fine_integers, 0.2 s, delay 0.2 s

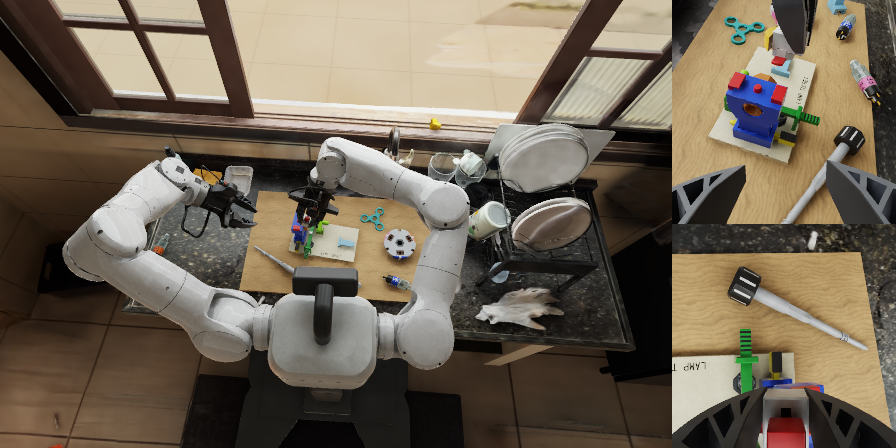R 366 84 192, -29 31 -90, 17 95 27, 22. L 356 239 220, 2 -72 -70, -98 -16 14, 56. Camera -178 -25 1209, 47 2 -88, 6 -100 1
36550,8449,19157,-1828,-27788,-4279,2164,35557,23930,22025,19147,-15281,6674,5579

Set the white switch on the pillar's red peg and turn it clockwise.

37177,9324,18783,-1763,-28088,-3334,0,35795,26004,21960,19676,-15201,6934,5646
